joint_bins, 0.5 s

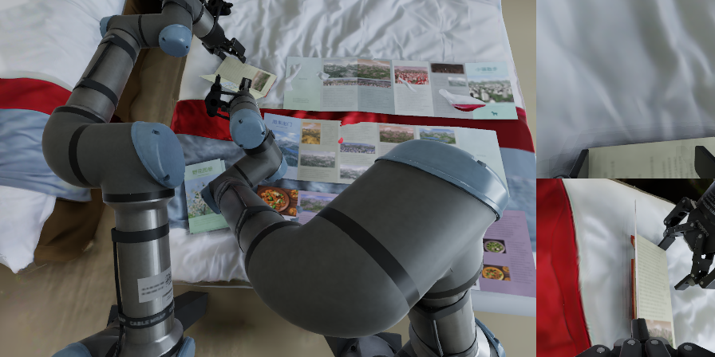R joints -45 -135 -97 9 69 -45, 728 91 78, 75 23 -63, 67 -27 69, 2. L joints -85 -157 -35 -73 66 24, 912 142 19, 11 -39 -91, -36 -87 33, 87. Camera 256 -61 738, 29 6 -96, 8 -100 -4

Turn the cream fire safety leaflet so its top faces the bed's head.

124 135 135 115 131 125 0 128 128 128 128 128 128 250
